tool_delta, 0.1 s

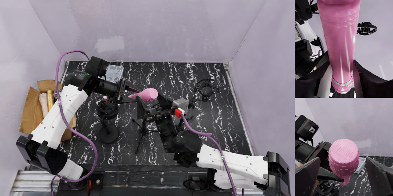R 11 501 318, -33 -36 87, 85 30 44, 77. L -28 558 351, 87 50 -2, 21 -32 92, 33. Camera 899, 1 85 53, 100 -1 0

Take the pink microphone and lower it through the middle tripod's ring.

R501502500500500500480 L500500500500500500467
